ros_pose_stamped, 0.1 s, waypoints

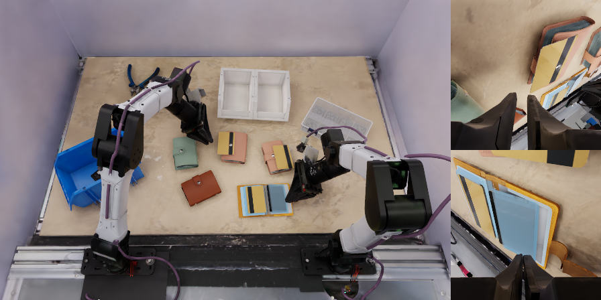R 181 -183 35, -5 66 -75, 3 -75 -66, 0. L 375 66 47, -8 -59 -80, 5 -81 59, 11. Camera -162 10 959, 48 0 -88, 0 -100 0
right_pose: {position: {x: 0.1810, y: -0.1829, z: 0.0346}, orientation: {x: -0.935, y: -0.025, z: 0.016, w: 0.353}}
right_gripper: {position: 0.0000}
left_pose: {position: {x: 0.3752, y: 0.0662, z: 0.0473}, orientation: {x: 0.949, y: 0.011, z: -0.043, w: 0.312}}
left_gripper: {position: 0.0114}

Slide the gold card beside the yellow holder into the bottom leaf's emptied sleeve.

right_pose: {position: {x: 0.1817, y: -0.1827, z: 0.0345}, orientation: {x: -0.934, y: -0.025, z: 0.015, w: 0.355}}
left_pose: {position: {x: 0.3812, y: 0.0602, z: 0.0513}, orientation: {x: 0.914, y: -0.019, z: -0.020, w: 0.405}}
left_gripper: {position: 0.0128}
